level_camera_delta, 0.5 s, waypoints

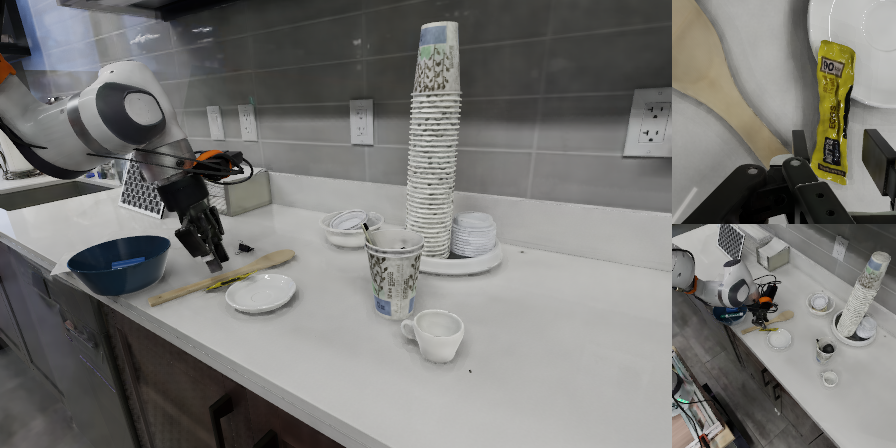R -229 275 622, 29 96 -2, 0 -2 -100, 38. Camera 332, -2 33 95, 100 5 0

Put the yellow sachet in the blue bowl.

R509537495501502500499
